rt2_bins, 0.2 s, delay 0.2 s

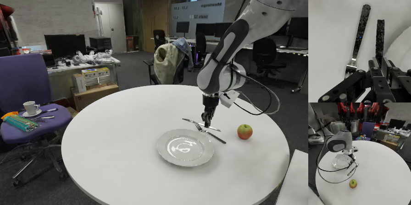R 494 -147 81, 0 -1 -100, -14 99 -1, 11. Camera 171 533 549, 64 -64 -43, -71 -70 -2

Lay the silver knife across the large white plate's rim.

0 127 146 126 128 128 128 255
